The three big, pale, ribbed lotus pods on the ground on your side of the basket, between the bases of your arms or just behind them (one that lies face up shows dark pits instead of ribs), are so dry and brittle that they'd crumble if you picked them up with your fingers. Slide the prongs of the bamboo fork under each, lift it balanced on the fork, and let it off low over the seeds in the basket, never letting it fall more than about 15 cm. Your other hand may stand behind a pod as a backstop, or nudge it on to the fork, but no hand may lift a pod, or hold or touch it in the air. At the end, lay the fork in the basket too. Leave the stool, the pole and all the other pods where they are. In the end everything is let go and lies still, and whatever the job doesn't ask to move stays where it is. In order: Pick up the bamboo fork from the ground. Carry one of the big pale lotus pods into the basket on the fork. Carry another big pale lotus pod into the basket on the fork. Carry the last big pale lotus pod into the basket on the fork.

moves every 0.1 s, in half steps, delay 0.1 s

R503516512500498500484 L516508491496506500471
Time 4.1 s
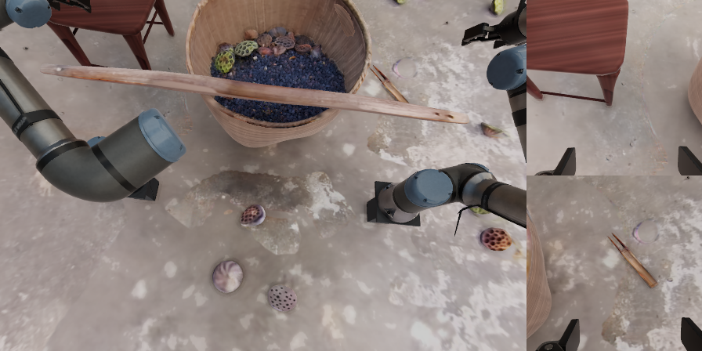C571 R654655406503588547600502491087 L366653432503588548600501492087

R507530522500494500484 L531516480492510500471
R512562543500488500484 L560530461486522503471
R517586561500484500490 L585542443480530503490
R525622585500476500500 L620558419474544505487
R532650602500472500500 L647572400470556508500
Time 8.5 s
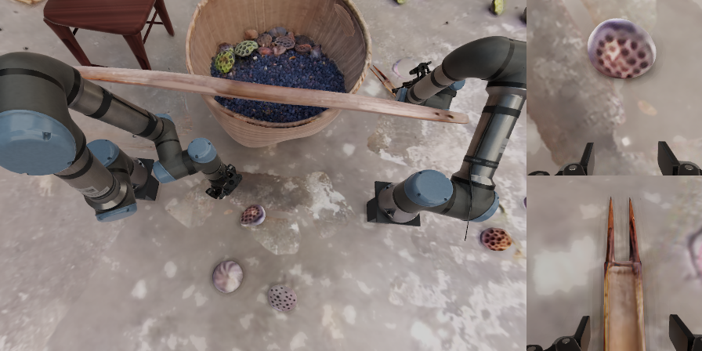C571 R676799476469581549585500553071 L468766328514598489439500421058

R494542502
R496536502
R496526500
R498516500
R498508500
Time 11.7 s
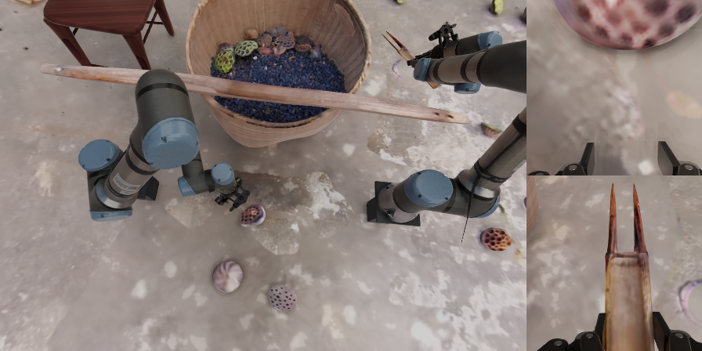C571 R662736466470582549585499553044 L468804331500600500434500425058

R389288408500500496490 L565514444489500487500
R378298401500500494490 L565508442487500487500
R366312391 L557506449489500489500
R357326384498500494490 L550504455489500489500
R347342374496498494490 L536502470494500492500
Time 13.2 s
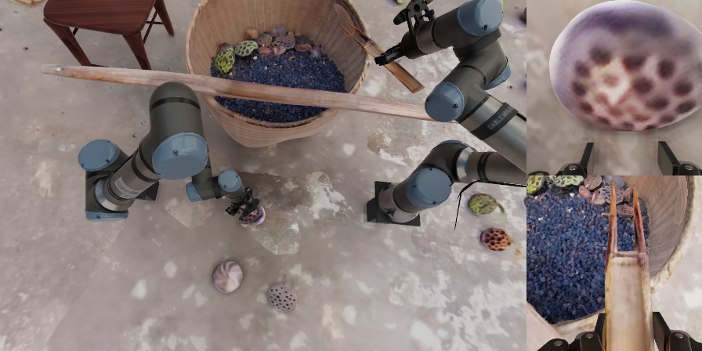C571 R592674409476587544583495555044 L481807320509599492434500425058

R338480325498496494490
R344490318498496494490
R347498312500494494490
R359510303500494494490
R369520295500492494490
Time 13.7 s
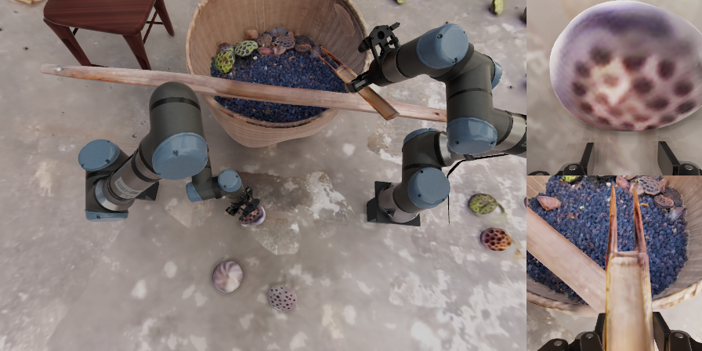C571 R565672379479589541582493557044 L481807320509599492434500425058

R386536286502492496490
R402550279502492496490
R423568274502490496490
R443582273502490496490
R468602275504488496490
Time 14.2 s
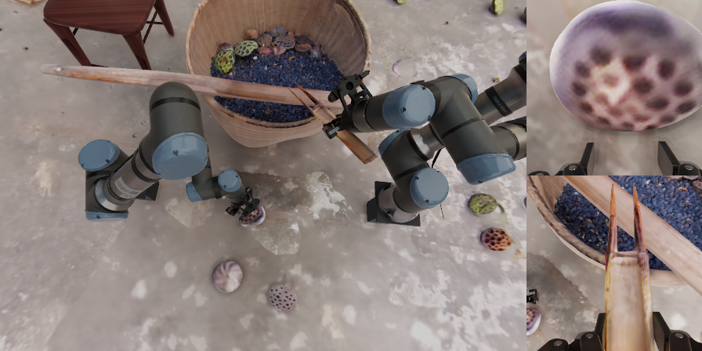C571 R549679346480589540579491560044 L481807320509599492434500425058

R484616279504488496490
R500632286504488498490
R513644293504488498490
R519658305504486498490
R524668312502486498490
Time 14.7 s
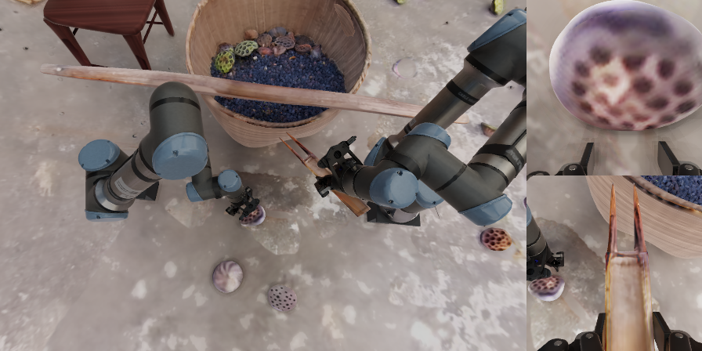C571 R547696317479589541576488564044 L481807320509599492434500425058

R526678322502486498490
R527686328502488498490
R527692336500488498490
R525698342500488498490
R524704352500488496490
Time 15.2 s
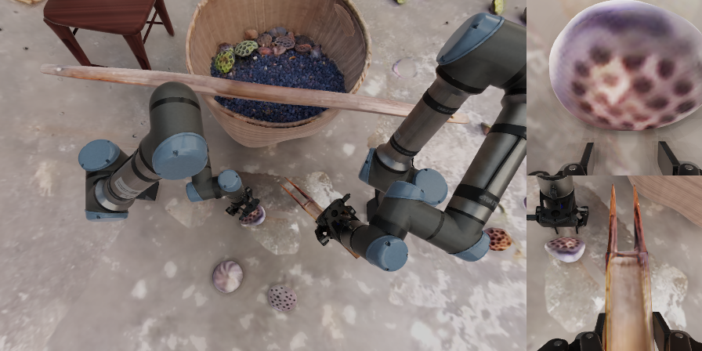C571 R550725287478589540570487570044 L481807320509599492434500425058

R524708358500490496490
R523712367500490496490
R521716373500490498490
R520720385500490498490
R516722395500490498490
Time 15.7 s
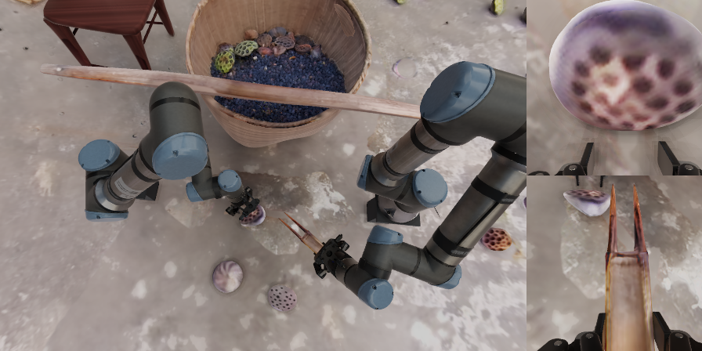C571 R553757266477589539566485573044 L481807320509599492434500425058

R510714419500492498490
R505706440500494498490
R490678470
R478654497
R457616526
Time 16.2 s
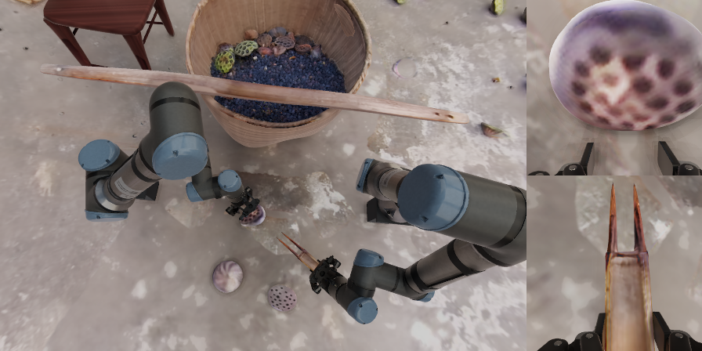C571 R554787256477590538564484576044 L481807320509599492434500425058

R441584547
R431554558
R427534562
R437518556
R447510547
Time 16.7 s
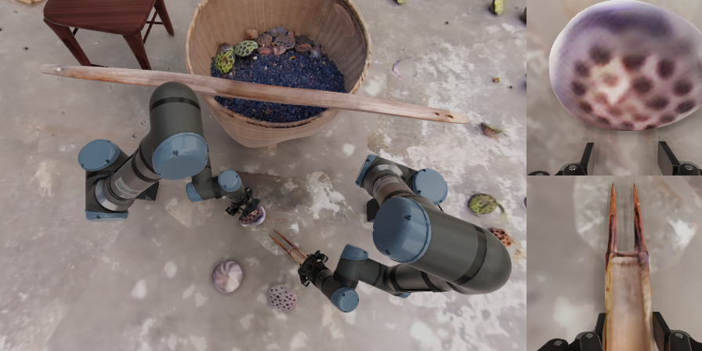C571 R546797263477590538563484576044 L481807320509599492434500425058

R464504532
R477502519
R486500509
R494500502
hold
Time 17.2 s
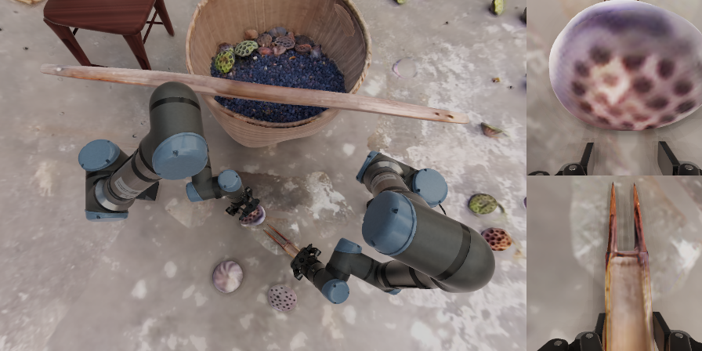C571 R540798267477590538563484576044 L481807320509599492434500425058

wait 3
R494502504 L502500498
R489506511 L504500496
R477510521 L506500494
R466514530 L508500492
R458512538 L508500494
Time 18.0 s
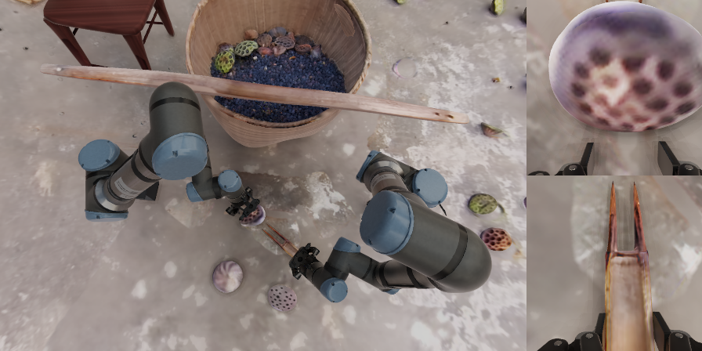C571 R538799269477590538563485576044 L481807319509599492434500425058

R452510543 L506500496
R448506547 L504500498
R447504549
R447502549
R447502549
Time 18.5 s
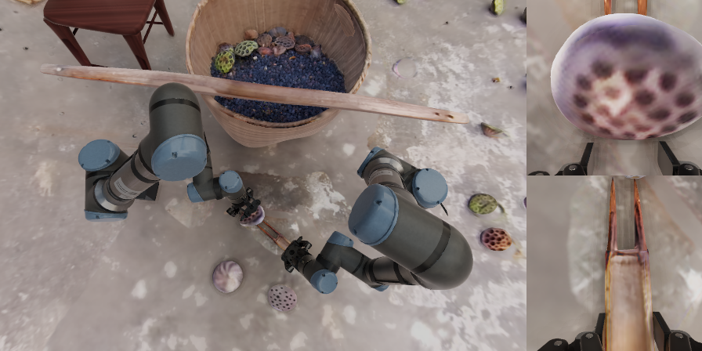C571 R531800275477590538563485576044 L482807319509599492434500425058

R449502549
R448504547
R450504547500500502490
R450506545
R450506545502500504490
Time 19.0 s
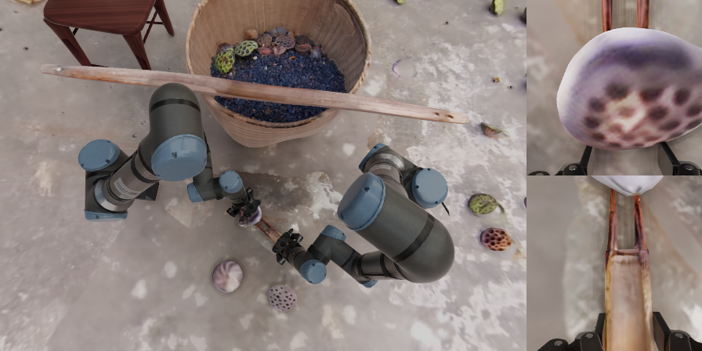C571 R524801282476590538563485576044 L482807319509599492434500425058

R450506545
R456506540
R462504534504500502490
R475504521502500504490 L488498509502500502500
R489504511 L479496517
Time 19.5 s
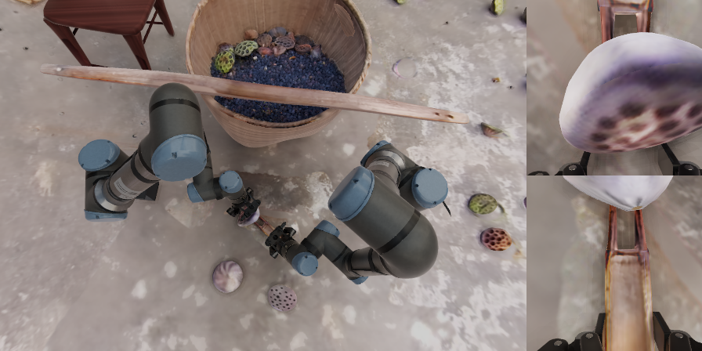C571 R517802288475589539563485576044 L482807319509599492434500425059

R502504498501502510490 L458488536504500506500
R513506489501502512490 L441478553506500508500
R525496481505502520490 L433450560506500508500
R531486474509502524490 L431424560504500506500
R531480474509500526490 L435398556
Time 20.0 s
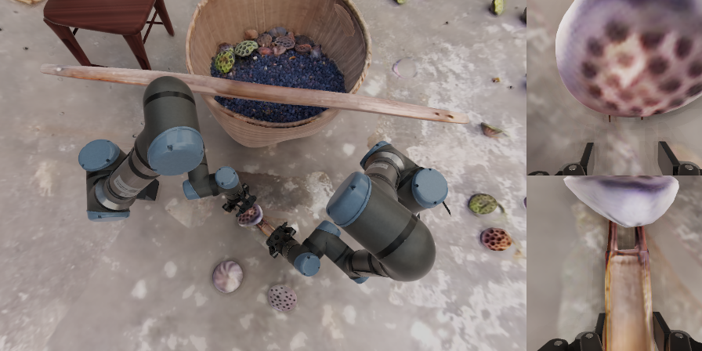C571 R518802287470586540565488575044 L475803325506600494434500425059

R529476476509500524490 L441382551
R521482483507500518490 L450388543
R513488489505500512490 L458400534
R508492494502500506490 L469432524
R504496496 L479458513
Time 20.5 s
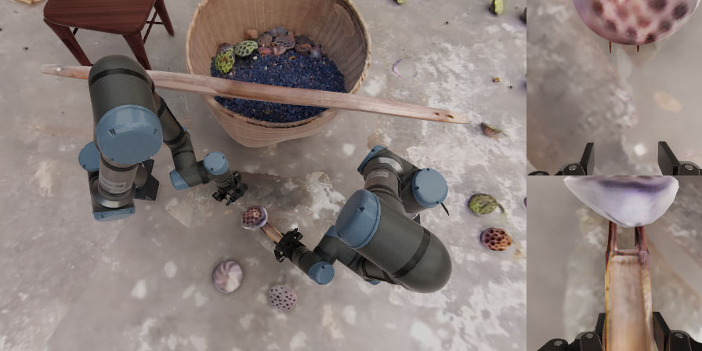C571 R521799284462581544566491575044 L468788331506600495434500425059

R502498498 L488478507
L492490502
L496496502
hold
hold
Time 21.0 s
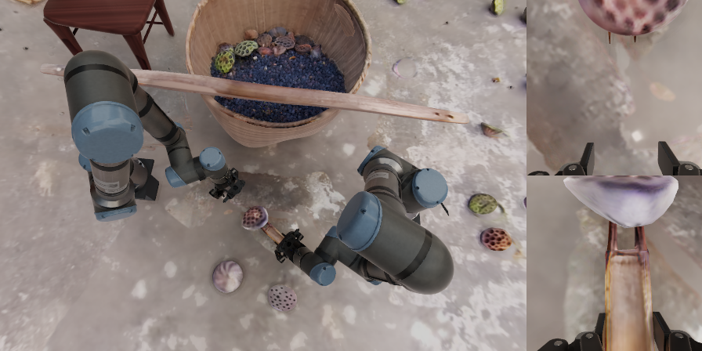C571 R521799284461581544566491575044 L466784333506600495434500425059

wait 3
R502486500 L503494484500494500500
R504472502 L506488470500490500500
R510444503500506500490 L515476439500478500500
R516422505500508500490 L523466417500470498500
R531386510500516500490 L534456384500456496500
R541356514500522500490 L542448359498446496500
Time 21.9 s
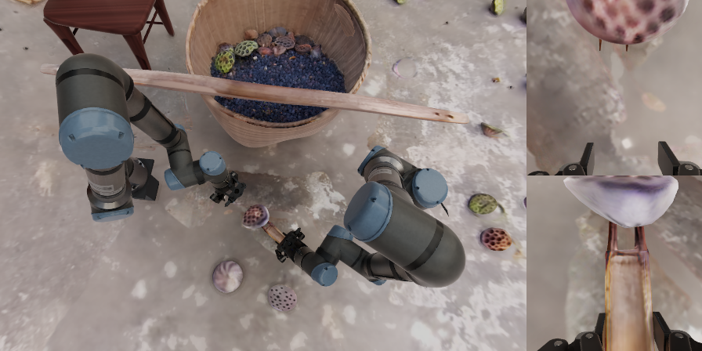C571 R522793284462581545567491573044 L467781327506600495440500420059

R553334521500528500490 L551444339498436496500
R559320525500532500490 L557444327498432496500
R564314533500536500490 L562446320498428496500
R566312536500538500490 L568450316500426496500
R564312543500540500490 L572456314500422494500
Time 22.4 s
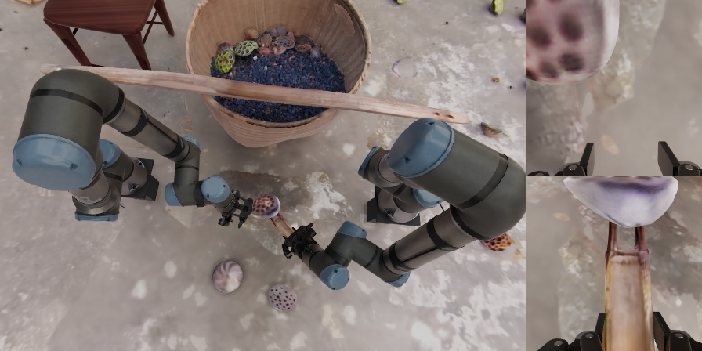C571 R529769287469581550577491563044 L475774303509600497469500405059

R565312547500542500490 L576460312500420494500
R563312555500542500490 L580468309500418496500
R561312559500542500490 L582472307500418496500
R558314569500544500490 L585478305500416496500
R554314573500544500490 L585482305502416496500
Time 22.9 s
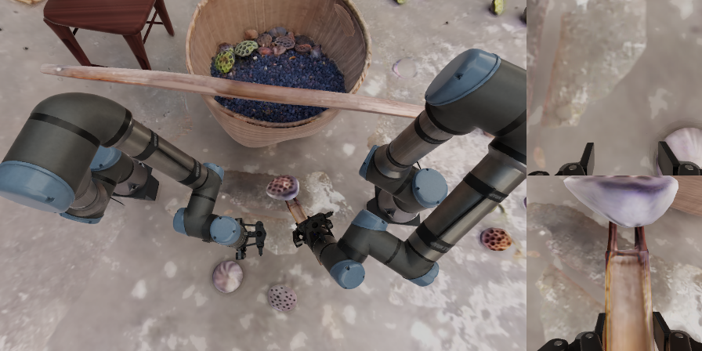C571 R539740294480581555589491545044 L487768275512599501510500401059

R551316583500546500490 L585486303502414496500
R547318592500546500490 L583490303502412496500
R542324604500548500490 L581492301502412496500
R536328614500548500490 L581496301504410496500
R529336631500550500490 L577498301504410496500
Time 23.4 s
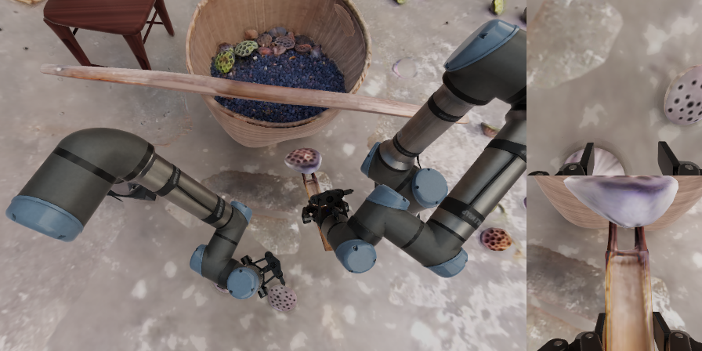C571 R546713307494581558597491523044 L500766246511599507553500415059

R524342641500550500490 L573500302504408496500
R515354659500552500490 L569502302504408496500
R509364672500554500490 L563504304504408498500
R500382688500556500490 L554504321504416498500
R493396701502558500490 L545506337504424498500
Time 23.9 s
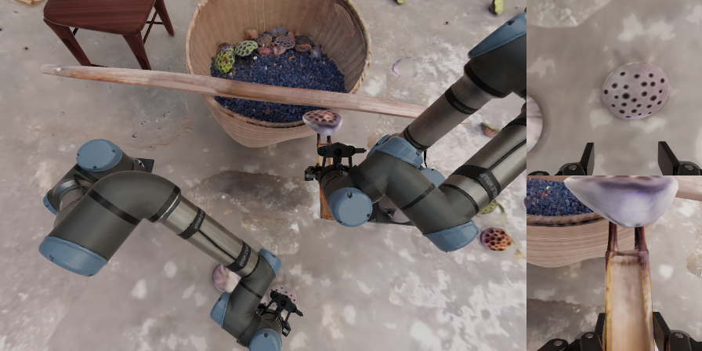C571 R549688331511581557599491493044 L513766214507599514588500453059

R485416709502558500490 L533506368502438500500
R480432717502560500490 L524506395502450500500
R478450722500560500490 L514504429502466500500
R476462726500560500490 L508504456500480500500
R475478730500560500490 L503504476500488500500
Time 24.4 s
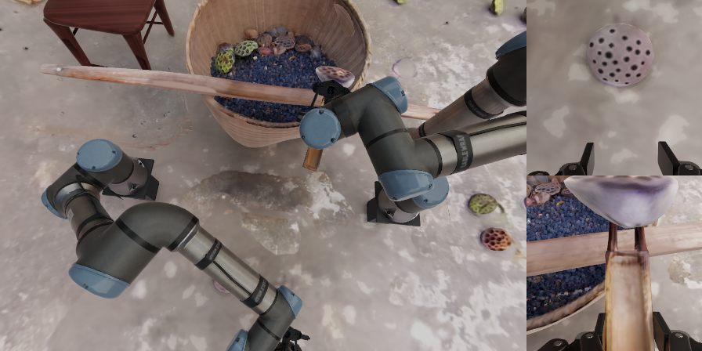C571 R546677363528581552593492463044 L517766197503598517598500479059

R473488732500560500490 L501504486
R473502734500560500490 L500504492
R473512734500560500490 L500504494
R473526732500558500490 L500502496
R473536732500558500490 L498502498
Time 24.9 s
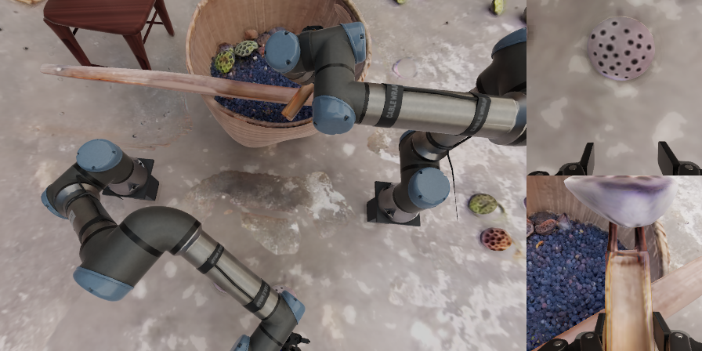C571 R542675394541581542579492439044 L517766195503598517598500482059

R470554724498556500490
R468570716498554502490
R462598690498550502490
R455620667498544504490
R447650625496536506490
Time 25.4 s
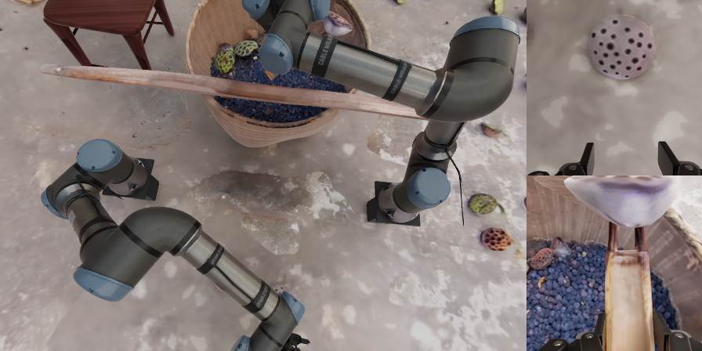C571 R537683426551581528558491419044 L517767195503598517598500482059

R439674591494528508490
R439692553493520510490
R439702527493514512490 L502496500
R453698511489508519490 L502496500
R466694504487506525490 L502496500
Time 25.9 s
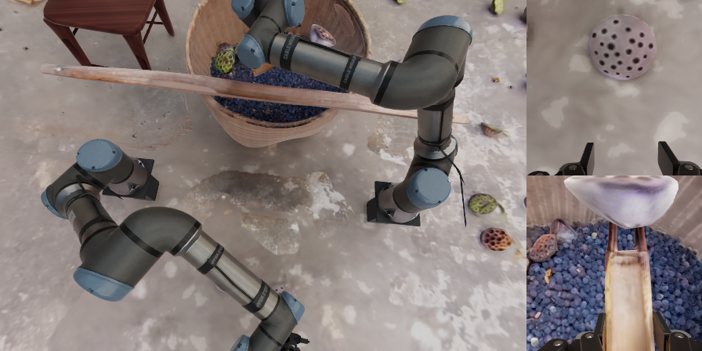C571 R528708439550585518547492412044 L517767195503598517598501482059

R482656503484504531490 L502496500
R496618504482502537490
R510564507478500543490
R521520511475500549490
R529474516473500556490
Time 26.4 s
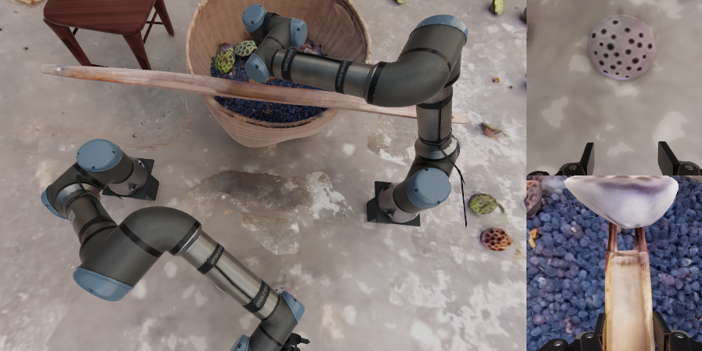C571 R526730439533594508546492412044 L517766195503598517598500482059

R537446520471500560490
R537438520475500553490
R535438518479500547490
R525454513486500533490
R517470509491500521490
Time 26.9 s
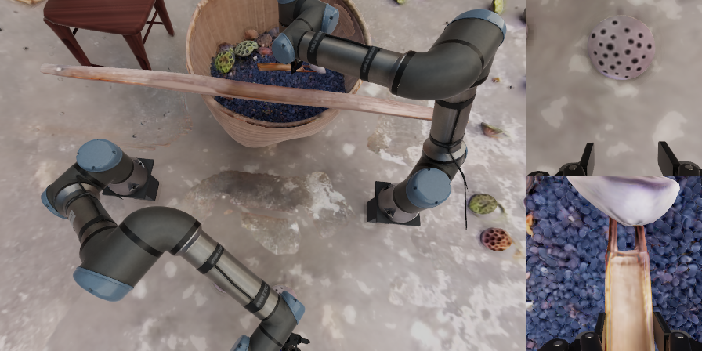C571 R531724442509600496548492413044 L517766195503598517598500482059

R508484506495500512490
R504492504496500506490
R502496502
hold
hold
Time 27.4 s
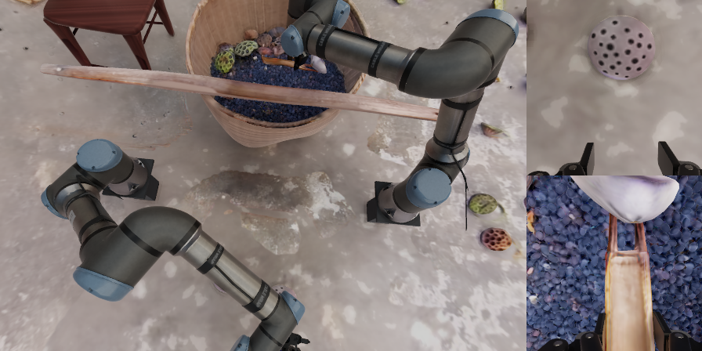C571 R532721443502600493549493413044 L517766195503598517598500482059

hold
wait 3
R506496504496500508490
R512492507493500516490
R521486511489500525490
R527482513486500529490
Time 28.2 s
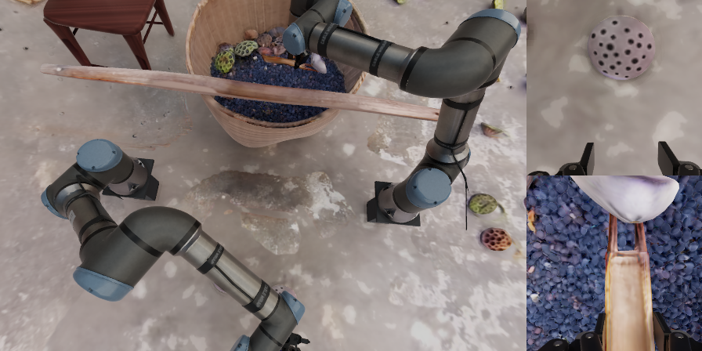C571 R533720443498600491549493413044 L517766195503598517598500482059

R531474514484500531490
R533470514484500533490
R529470512486500529490
R525474513487500527490
R519482509491500519490
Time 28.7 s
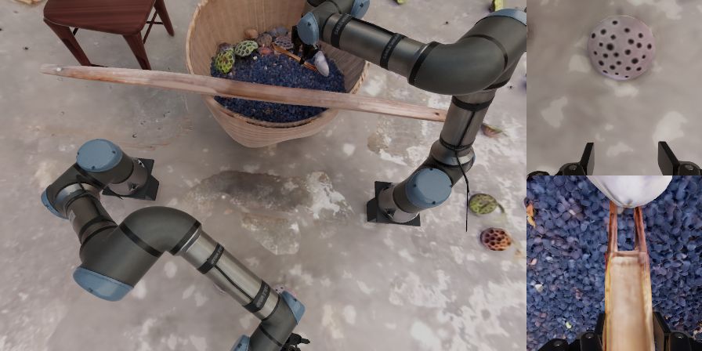C571 R537716445483597483550494414044 L517766195503598517598500482059

R512488505495500512490
R506494502498500506490
R504498500
hold
hold
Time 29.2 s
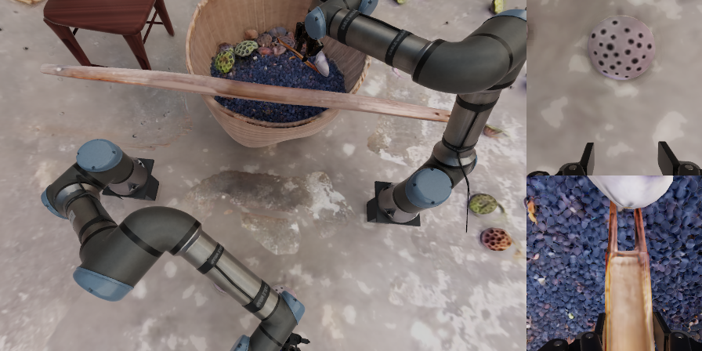C571 R539714446477595481550495414044 L517766195503598517598500482059

hold
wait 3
R481504491502500496490 L498522496496502500500
R463508482504500494490 L496542492492504500500
R428514466505500486490 L491582482484506503500
R399520451509500481490 L487614477476506505500
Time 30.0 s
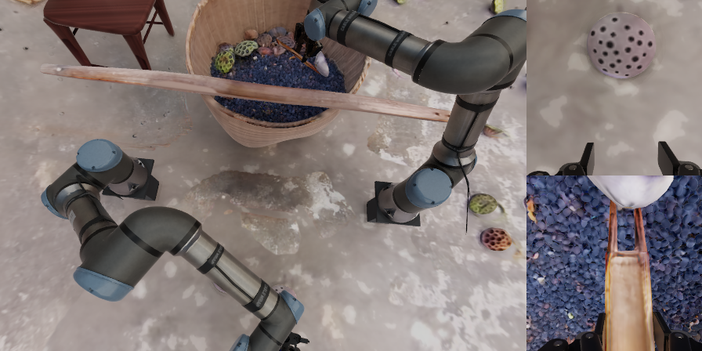C571 R536715445478596482550495414044 L517769195503599515598500481059

R362522433511500475490 L484638471472508506500
R333522419513500473490 L482652469470508508500
R335500419511496477490 L485650475474506505500
R348478422509494481490 L489646481478506505500
R368426431507478486490 L494632498488504503500
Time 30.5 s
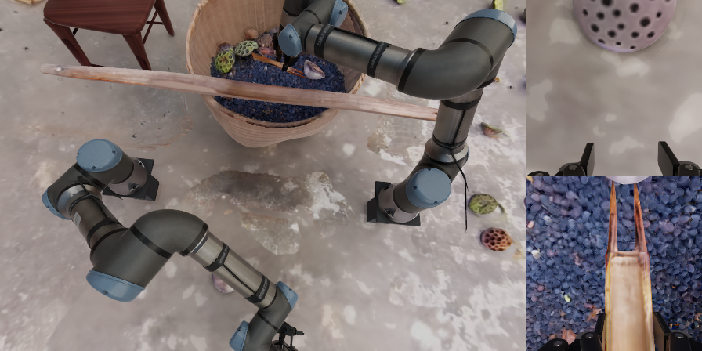C571 R517717436489598487550494414044 L515788191500600503597500478059

R384380438505462488490 L501618514494502500500
R402340435505442490490 L506588536502502500500
R416314431507424490490 L513562555508500498500
R437308411509412487490 L516538569512500497500
R452312394511402487490 L518522577516500497500
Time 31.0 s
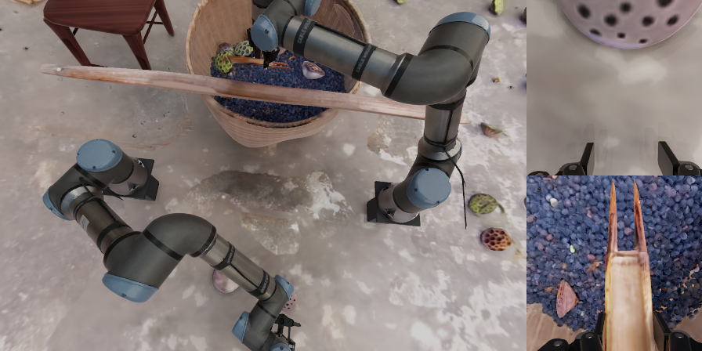C571 R500698426497599489567494426044 L515804194500600500597500476059

R473332369515396487490 L520514581518500495500
R490348352517392487490 L523506583518500495500
R509370335521390489490 L520498573516500495500
R523392327526390491490 L519496563514500495500
R538418324528388492490 L514494543510500497500
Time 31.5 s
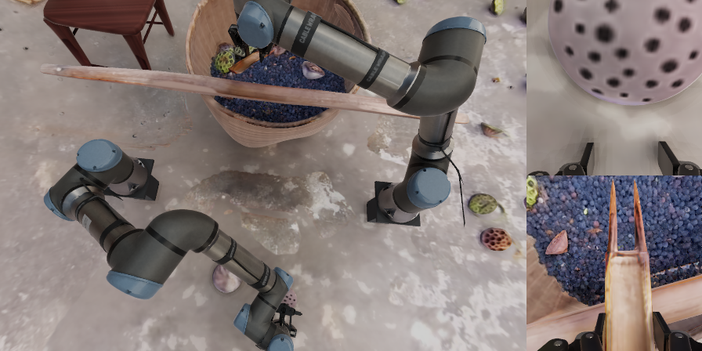C571 R496672404508600501597492476044 L517808207502600510597501477059

R550438323530388494490 L510494528
R561462328530388498490 L507494514
R569478334530388502490 L504494508
R576502344530388506490 L504492504
R578520353529386508490 L504492502
